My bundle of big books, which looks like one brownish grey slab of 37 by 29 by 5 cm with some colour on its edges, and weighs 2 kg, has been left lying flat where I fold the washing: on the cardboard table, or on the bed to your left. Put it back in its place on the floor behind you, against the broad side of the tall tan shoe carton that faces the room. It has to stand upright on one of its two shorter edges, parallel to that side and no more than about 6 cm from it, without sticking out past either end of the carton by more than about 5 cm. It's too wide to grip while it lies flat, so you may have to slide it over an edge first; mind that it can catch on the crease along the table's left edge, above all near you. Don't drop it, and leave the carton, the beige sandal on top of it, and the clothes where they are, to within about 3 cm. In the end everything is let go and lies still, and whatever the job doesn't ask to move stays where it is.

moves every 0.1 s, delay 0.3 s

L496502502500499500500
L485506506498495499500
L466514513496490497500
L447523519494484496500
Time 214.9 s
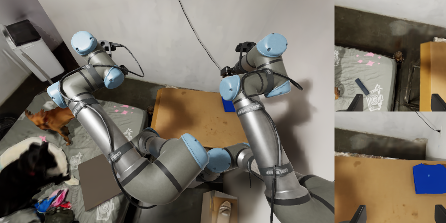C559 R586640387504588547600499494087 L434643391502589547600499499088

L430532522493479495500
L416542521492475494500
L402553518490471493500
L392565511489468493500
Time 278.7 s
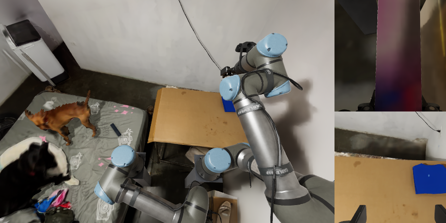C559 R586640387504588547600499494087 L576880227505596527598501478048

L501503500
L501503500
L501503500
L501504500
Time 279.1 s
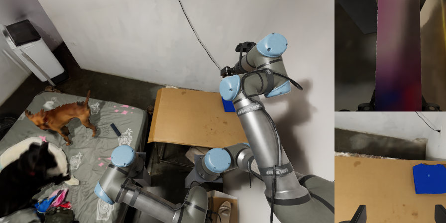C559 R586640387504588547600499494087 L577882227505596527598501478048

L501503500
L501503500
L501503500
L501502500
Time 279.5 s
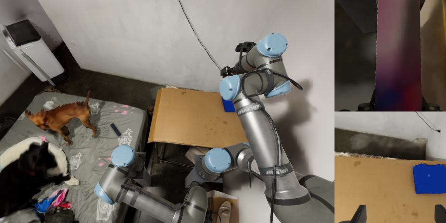C559 R586640387504588547600499494087 L577883227505596527598501478048

L500502500
L500502500
L501503499
L501503499
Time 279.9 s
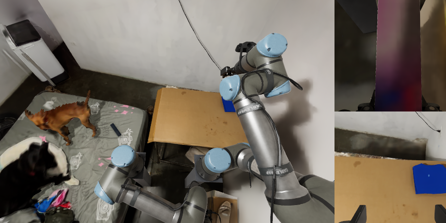C559 R586640387504588547600499494087 L577884227505596527598501478048

L501503499
L500502500
L500502500
L500502500
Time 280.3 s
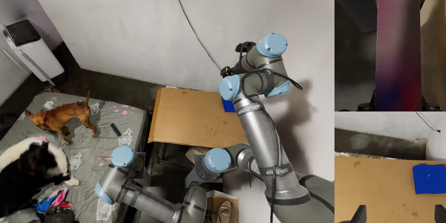C559 R586640387504588547600499494087 L577885227505596527598501478048

hold
hold
hold
hold
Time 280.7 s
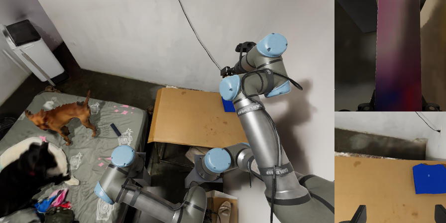C559 R586640387504588547600499494087 L576886227505596527598501478048

L501500499500499500521
L501500499500499500521
L500500500500499500521
L499500500500500500514
hold
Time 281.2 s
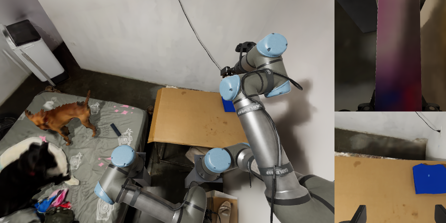C559 R586640387504588547600499494087 L577886227505596527598501479054

hold
hold
hold
hold
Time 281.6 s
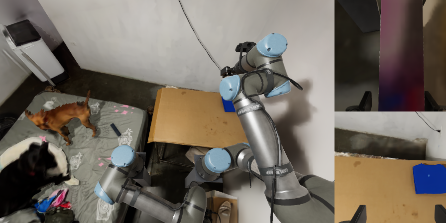C559 R586640387504588547600499494087 L577886227505596527598501479069

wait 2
L500494499
L500488499
L499483499
L500483499
L499484499
L498484499
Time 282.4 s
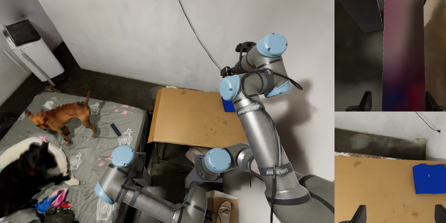C559 R586640387504588547600499494087 L577882227505596527598501479069

L498484499
L498484499
L498484500
L498487500
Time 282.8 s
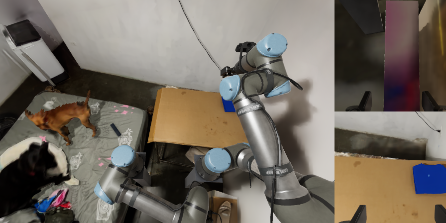C559 R586640387504588547600499494087 L576876226505596527598501479069

L497488500
L495487499
L494485500
L494484500
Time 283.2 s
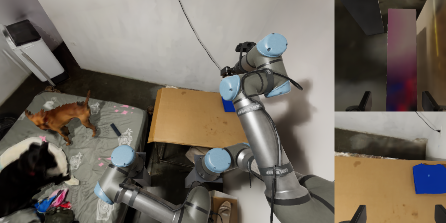C559 R586640387504588547600499494087 L576871226505596527598501479069

L494485500
L493485499
L495488499
L495487500
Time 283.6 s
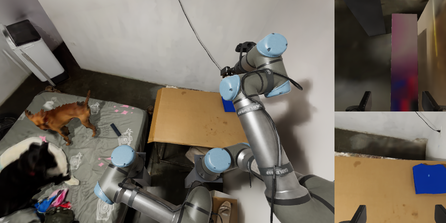C559 R586640387504588547600499494087 L574866226505596527598501479069

L495487500
L493485500
L493485500
L493485500
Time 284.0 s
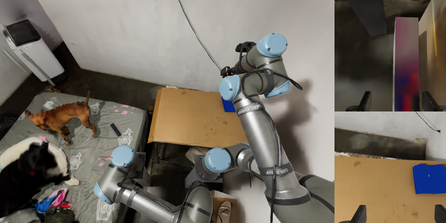C559 R586640387504588547600499494087 L572861226505596527598501479069

L493485500
L494487500
L494487500
L494487500
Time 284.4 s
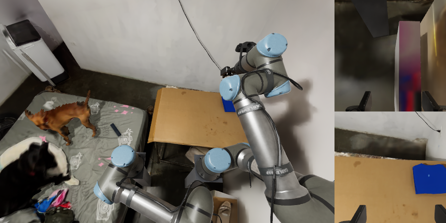C559 R586640387504588547600499494087 L569856226505596527598501479069

L493485499
L494485500
L496490500
L498496500
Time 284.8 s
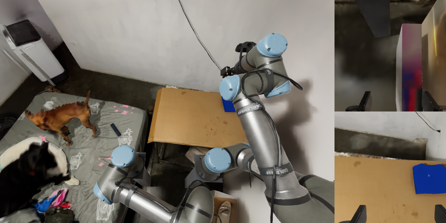C559 R586640387504588547600499494087 L567851225505596527598501479069

hold
hold
hold
hold
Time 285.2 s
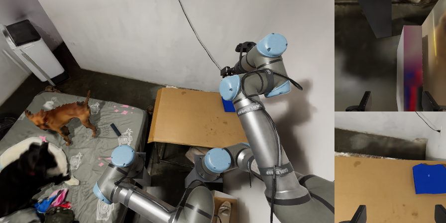C559 R586640387504588547600499494087 L566848225505596527598501479069

hold
hold
hold
hold
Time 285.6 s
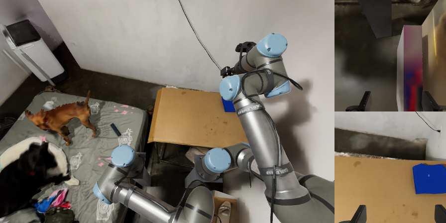C559 R586640387504588547600499494087 L566848225505596527598501479069

hold
hold
hold
hold
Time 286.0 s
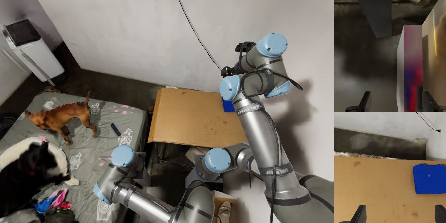C559 R586640387504588547600499494087 L566848225505596527598501479069

hold
hold
hold
hold
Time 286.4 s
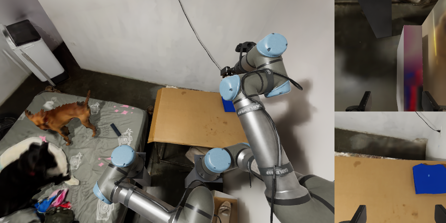C559 R586640387504588547600499494087 L566848225505596527598501479069

done
